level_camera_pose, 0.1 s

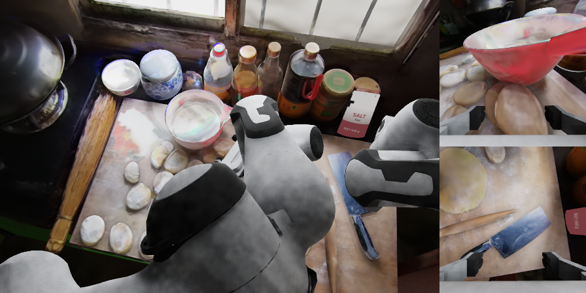R 353 771 307, 0 100 0, 37 0 93, 78. L 23 858 423, -65 70 29, 52 13 85, 78. Camera 889, 0 89 45, 100 0 0
R588693327500600500537500593078 L506714356435570529552513585078

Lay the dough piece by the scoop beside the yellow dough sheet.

L506717357435570530551511585078
